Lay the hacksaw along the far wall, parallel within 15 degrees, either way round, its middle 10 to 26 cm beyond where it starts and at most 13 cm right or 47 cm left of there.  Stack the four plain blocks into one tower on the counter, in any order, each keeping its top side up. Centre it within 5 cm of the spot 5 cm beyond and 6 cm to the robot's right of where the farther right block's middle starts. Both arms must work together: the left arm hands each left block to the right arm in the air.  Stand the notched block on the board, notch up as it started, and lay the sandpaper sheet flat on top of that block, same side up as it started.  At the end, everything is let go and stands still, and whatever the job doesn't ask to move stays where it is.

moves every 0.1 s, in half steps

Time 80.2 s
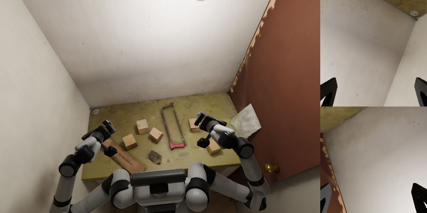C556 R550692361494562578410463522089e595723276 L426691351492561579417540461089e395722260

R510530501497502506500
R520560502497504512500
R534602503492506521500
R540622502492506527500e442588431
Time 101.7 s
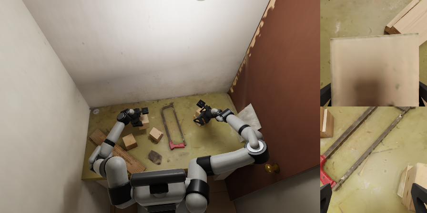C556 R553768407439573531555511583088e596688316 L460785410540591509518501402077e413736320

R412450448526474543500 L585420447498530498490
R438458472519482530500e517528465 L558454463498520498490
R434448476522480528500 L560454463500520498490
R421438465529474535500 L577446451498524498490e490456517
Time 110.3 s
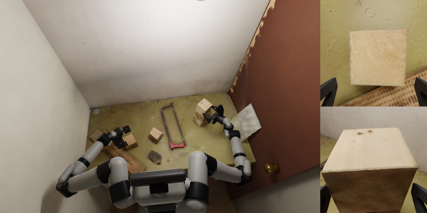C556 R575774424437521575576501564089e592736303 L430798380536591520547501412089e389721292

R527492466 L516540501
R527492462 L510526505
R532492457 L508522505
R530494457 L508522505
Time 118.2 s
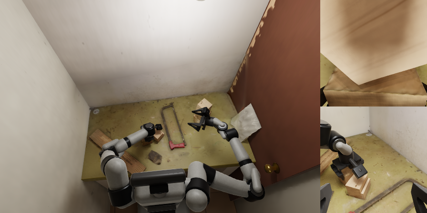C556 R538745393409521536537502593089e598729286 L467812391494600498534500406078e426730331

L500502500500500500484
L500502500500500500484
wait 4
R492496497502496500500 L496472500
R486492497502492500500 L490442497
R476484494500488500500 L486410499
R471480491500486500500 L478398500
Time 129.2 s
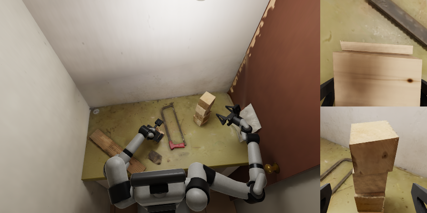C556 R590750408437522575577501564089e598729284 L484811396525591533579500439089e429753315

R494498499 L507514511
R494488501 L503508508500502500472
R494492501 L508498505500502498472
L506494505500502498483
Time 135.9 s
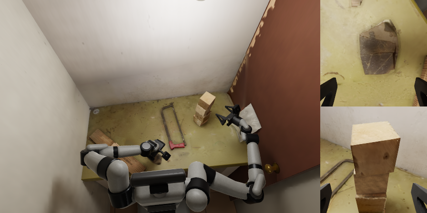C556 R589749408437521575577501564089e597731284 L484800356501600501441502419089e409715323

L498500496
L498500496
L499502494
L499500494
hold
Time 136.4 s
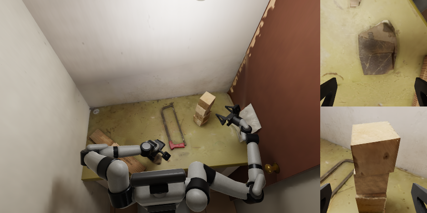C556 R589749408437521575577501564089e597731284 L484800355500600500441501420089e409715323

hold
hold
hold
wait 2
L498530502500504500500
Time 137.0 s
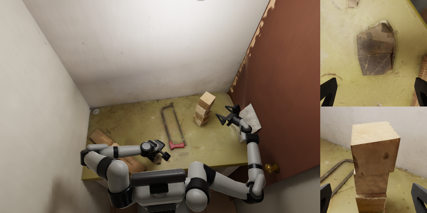C556 R589749408437521575577501564089e597731284 L484800355500600500440500420089e409715323

L496560502500510500500
L494586497500512500500
L503588494500512498500
L506570497500508498500
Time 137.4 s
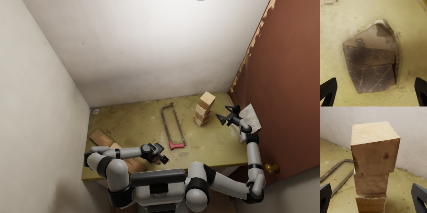C556 R589749408437521575577501564089e597731284 L481816355498600499435498424089e411721322

L508552497
L510524499
L510508501e501516492
L508500503e499510494
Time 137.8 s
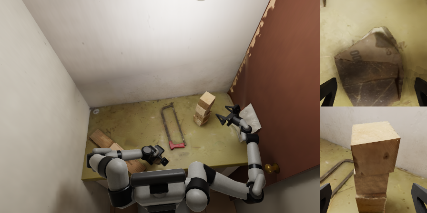C556 R589749408437521575577501564089e597731284 L482821354498600500433499426089e413725322

L508500501
L504498502
L504498504
L504498504
L502498502
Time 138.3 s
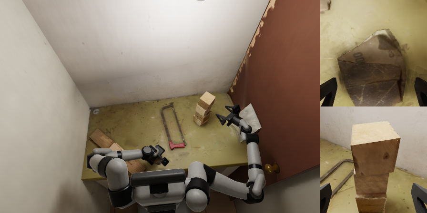C556 R589749408437521575577501564089e597731284 L482821355499600500433499426089e413726322

L502500500
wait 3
L500504502
L500510500
L500514500
L498516500
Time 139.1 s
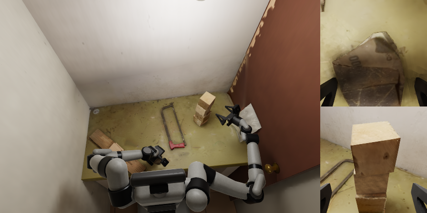C556 R589749408437521575577501564089e597731284 L482822354499600499433498425089e413726321

L502512502
L500500500
hold
L500498500
hold
L500500500500500500480
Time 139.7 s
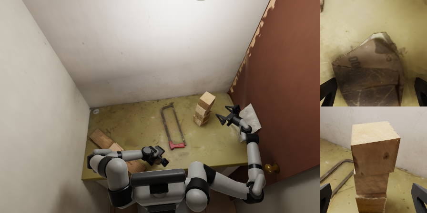C556 R589749408437521575577501564089e597731284 L482822354499600499433498425085e413726321

L502500502500500500480
L500500502500500500489
hold
hold
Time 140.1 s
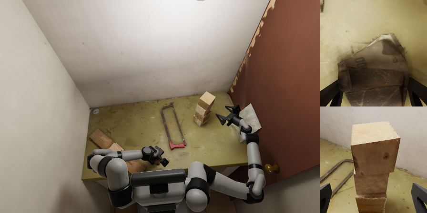C556 R589749408437521575577501564089e597731284 L482822354499600499433498425073e413726321

hold
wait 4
L500472500
L500444500
L484416503
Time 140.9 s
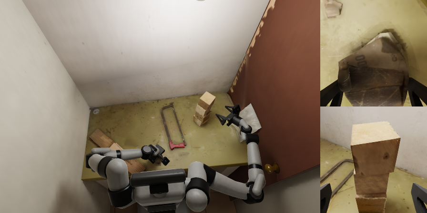C556 R589749408437521575577501564089e597731284 L484815354501600500432501426073e410722321

L459410504
L421412509499498506500
L398416513
L378424519e434416432
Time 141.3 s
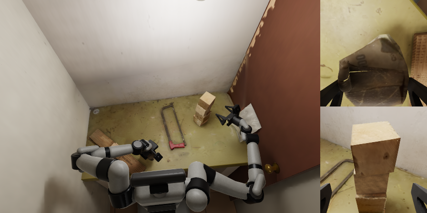C556 R589749408437521575577501564089e597731284 L470797356500600500432501427073e401707315

L376432519e443422425
L368456512
L365474508
L364486518500498500500
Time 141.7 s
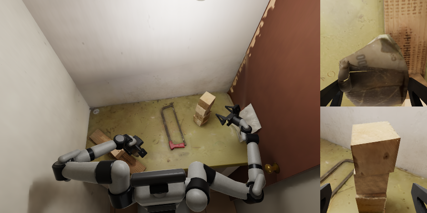C556 R589749408437521575577501564089e597731284 L447789359500600499431499427073e393693302

L359492523
L360500517500498502500
L366500516e487490469
L390512514500500500500e488506481
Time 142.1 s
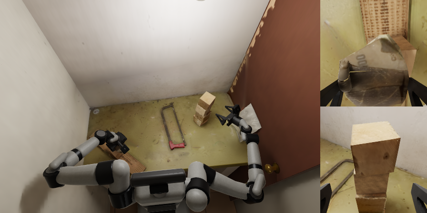C556 R589749408437521575577501564089e597731284 L421786366500600502431501428073e390688296

L412534500
L455552486
L488548495
L508536505
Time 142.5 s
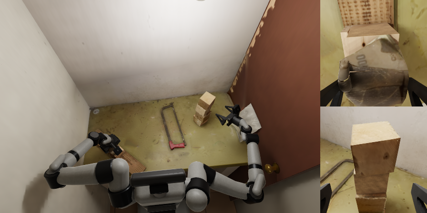C556 R589749408437521575577501564089e597731284 L412794364500600499431499428073e390691296

L506534505
L494522499502498502518
L494510501502498502518
L496502502500498502512
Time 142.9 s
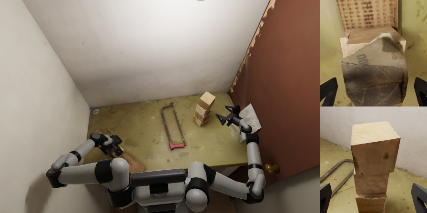C556 R589749408437521575577501564089e597731284 L412798364500600500431500427088e390694297

hold
hold
hold
hold
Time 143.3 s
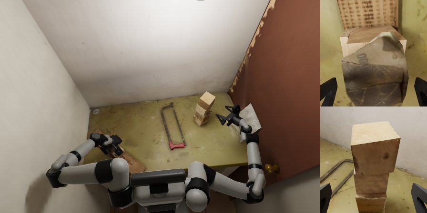C556 R589749408437521575577501564089e597731284 L412798364500600500431500427089e390694297

hold
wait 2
L500472500
L500442500
L523424508502506500500
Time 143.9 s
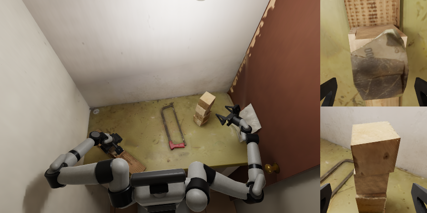C556 R589749408437521575577501564089e597731284 L413792365500600500431500427089e390692296

L539426512502510502500
L584468522502516500493
L616504533504520500493
L633526534504524500490e509580553
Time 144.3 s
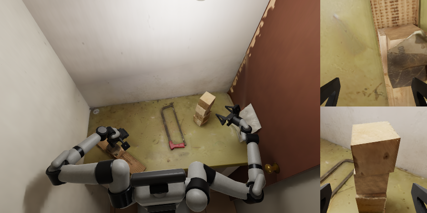C556 R589749408437521575577501564089e597731284 L429786371498600503424501435081e391693300

L638528529502524500495e517592554
L632530528502522500492
L632526532504522500495
L629524536506522503492
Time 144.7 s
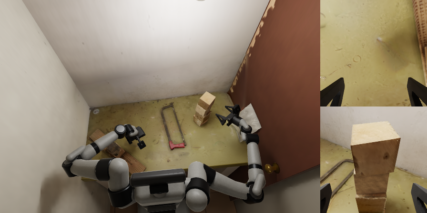C556 R589749408437521575577501564089e597731284 L454790379497600507415501447071e397709312

L627526534504522502495e563588562
L632530526502524502491e573586559
L634528528502524500494
L631522534504524500492
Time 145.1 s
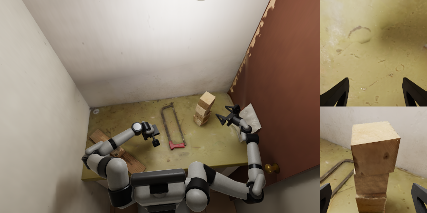C556 R589749408437521575577501564089e597731284 L478795386496599510409501459060e411724324

L632522532504524500495
L620522523502522502493
L607518518502520502500
L585514514502516502495
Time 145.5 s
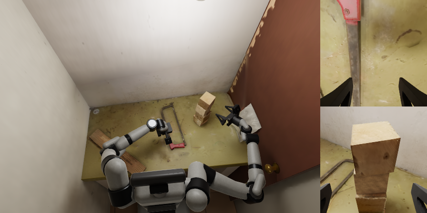C556 R589749408437521575577501564089e597731284 L499799393497599513405501470052e428730333

L571514510502514502500
L542510504502510500500
L518506496500506500500
L503504494
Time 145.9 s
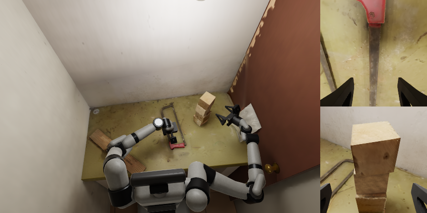C556 R589749408437521575577501564089e597731284 L507800394497599514403500474050e436731336

L501506494
L501504494
L501504494
L500504496
L500504498
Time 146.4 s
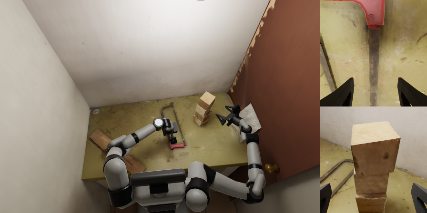C556 R589749408437521575577501564089e597731284 L507800394496599514403500475050e436731336

hold
hold
L497524516500502500500
L493546532500504500500
L490564541
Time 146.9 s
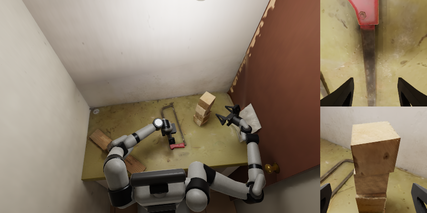C556 R589749408437521575577501564089e597731284 L504808397495599513403498477050e439731336

L500562546500502498500
L509554529
L511546511
L512532503
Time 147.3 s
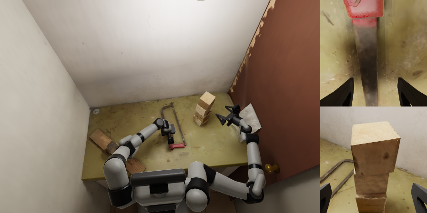C556 R589749408437521575577501564089e597731284 L504819401495599514402498479050e448732338

L508522505
L506508505500498498460
L506500503500498498460
L504496504500498498464
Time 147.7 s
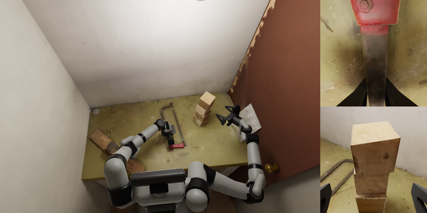C556 R589749408437521575577501564089e597731284 L504822401496599513402499479019e450733338

L500496504500498498482
L499496506500498498482
L502496504500498498482
L502496504
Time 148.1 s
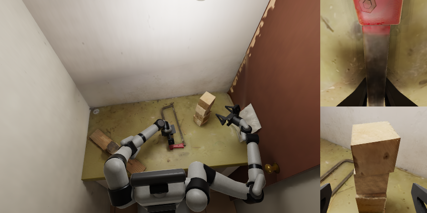C556 R589749408437521575577501564089e597731284 L505822401496599513402499479019e450733338

L500498504
L502498504
hold
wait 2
L498470502
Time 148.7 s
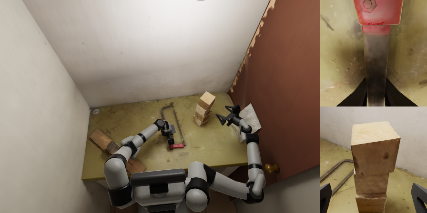C556 R589749408437521575577501564089e597731284 L505822401497599513402500478019e449733338

L496444502500498500490
L476438502502480502490
L454452502504464502490
L436476496502456502490
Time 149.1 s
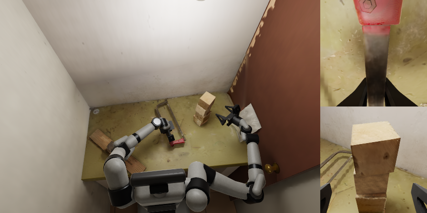C556 R589749408437521575577501564089e597731284 L500811402497599514408502462018e439733336

L430492494502454504490
L428502498502454504490
L434500502504456500490
L444496515506456499490
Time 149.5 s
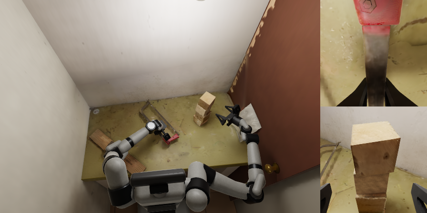C556 R589749408437521575577501564089e597731284 L485812402490598514425502434018e430736331

L441494529506454499490
L436494540508454499490
L436494546510456497490
L437498549512456497490
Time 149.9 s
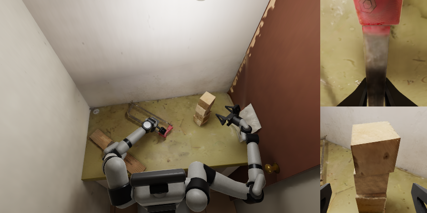C556 R589749408437521575577501564089e597731284 L472812409487598515450507414018e429738329

L435500552514456497490
L443496557514456495490
L448492560517458493490
L450490566519458492490
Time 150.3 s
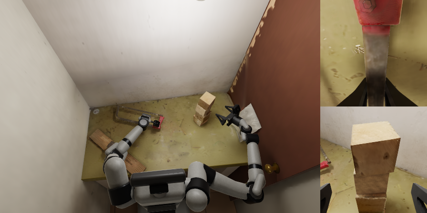C556 R589749408437521575577501564089e597731284 L459813419485597520479516404018e432740329

L448494568519460492490
L452500562519464494490
L461504557517468493490e550500523
L489512537510482495490e547500518
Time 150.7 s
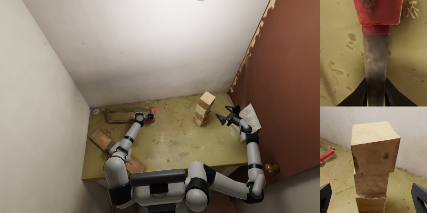C556 R589749408437521575577501564089e597731284 L447816430483595525506526404018e439740333

L510520519506496499490
L521520510
L519510512
L505492516506502501523
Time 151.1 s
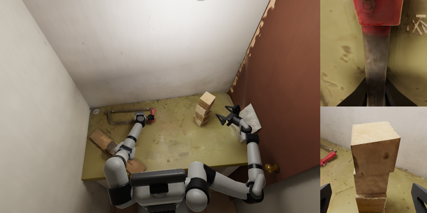C556 R589749408437521575577501564089e597731284 L448821430484595525507527404019e444740335

L503488512504502502523
L503488510504502502521
L504496502
hold
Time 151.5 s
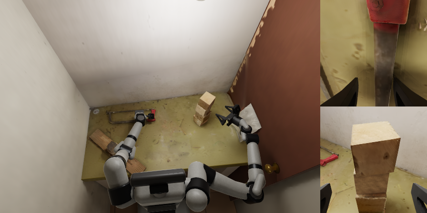C556 R589749408437521575577501564089e597731284 L449819432483595528506529405040e444739335

L502502498
L500504496
L502504496
hold
hold
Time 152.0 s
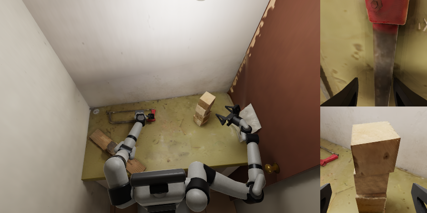C556 R589749408437521575577501564089e597731284 L449819432483595528506529405040e443740334

hold
L505472490
L510444483
L509420463498500498512
L495414443496498500512
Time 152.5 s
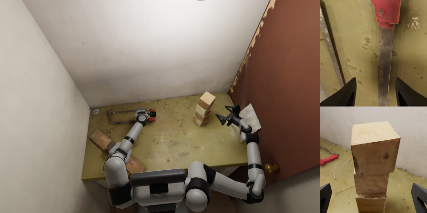C556 R589749408437521575577501564089e597731284 L453805429484594530505531405047e434741330

L489424419496498502534
L487434404496498502528
L483458420496500502528
L481474444496500502514
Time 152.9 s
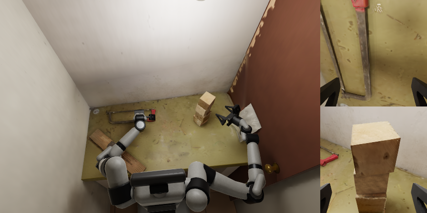C556 R589749408437521575577501564089e597731284 L452792414484594529505530405085e420741321

L487490471498498502508
L497498486
L499506494
L500506496
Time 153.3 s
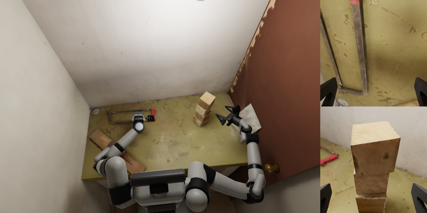C556 R589749408437521575577501564089e597731284 L451791412483594529506530405089e417740320

L500504496
L500502496
hold
hold
hold
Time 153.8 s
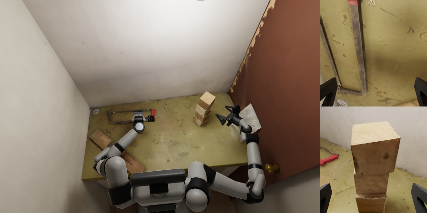C556 R589749408437521575577501564089e597731284 L451791411484594529505530405089e418740320

L493522509500500500460
L488544519500500500460
L486560525500500500460
L485556529500500498460
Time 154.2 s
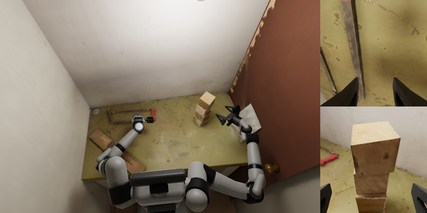C556 R589749408437521575577501564089e597731284 L448800414482595527506528404032e421742320

L487552531502502498461
L487554531502500498476
L490554525
L494550524
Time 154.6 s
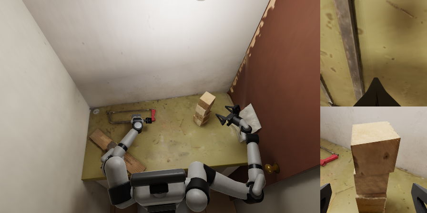C556 R589749408437521575577501564089e597731284 L445812418482595527506528404000e426745322

L496542520
L498536518
L501532516
L498528518
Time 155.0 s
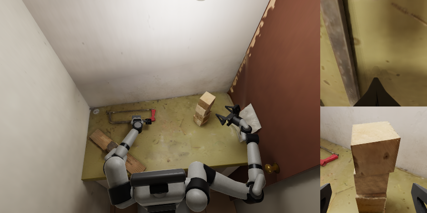C556 R589749408437521575577501564089e597731284 L444820420482595526506528404000e431746325

L500514524
L499502528
L499490536
L499490534
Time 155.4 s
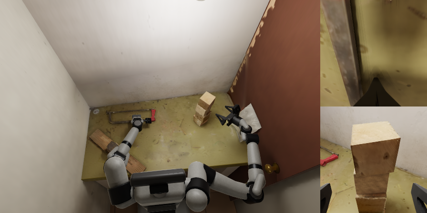C556 R589749408437521575577501564089e597731284 L443822424483595525506527404000e435744328

L499492532
L501490534
L501490532
L501490532
